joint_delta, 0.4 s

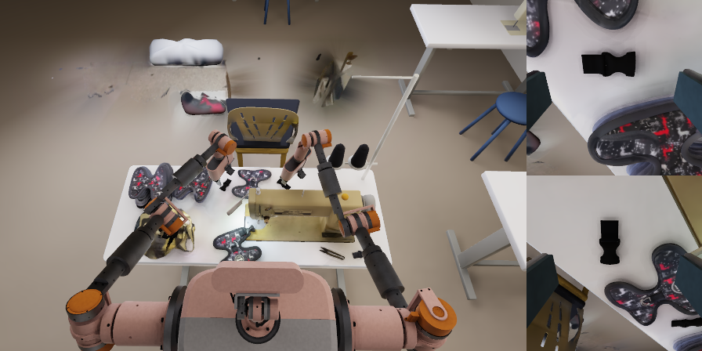R joints 162 -100 -102 -34 13 99 147, 638 -121 124, 11 12 -99, -77 64 -1, 77. L joints -148 -99 138 -44 -34 91 79, 649 172 101, 5 -2 -100, -88 47 -5, 78. Camera -94 -8 1276, 54 0 -84, 2 -100 1

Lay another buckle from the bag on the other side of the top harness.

R500500500500500500500501 L492515527478467506484500
